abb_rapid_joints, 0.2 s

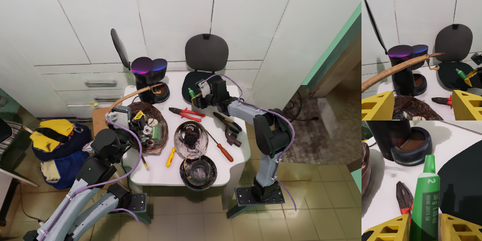R joints 22 109 73 1 -21 -4, 467 -56 142, 58 62 -53, 66 -74 -14, 25. L joints -36 34 46 -15 -21 -2, 246 206 357, 97 -25 -6, -25 -97 1, 51. Camera -178 38 957, 53 -1 -85, -5 -100 -2
T_ROB_R: MoveAbsJ [22.0,109.2,73.2,1.4,-20.7,-3.8], vmax, fine, tool0;
T_ROB_R: g_MoveTo 25.4;
T_ROB_L: MoveAbsJ [-35.8,34.5,45.7,-14.8,-21.1,-1.6], vmax, fine, tool0;
T_ROB_L: g_MoveTo 50.6;

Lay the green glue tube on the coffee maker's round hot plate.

T_ROB_R: MoveAbsJ [27.2,124.9,84.8,20.4,-15.2,9.7], vmax, fine, tool0;
T_ROB_R: g_MoveTo 22.4;
T_ROB_L: g_MoveTo 50.4;
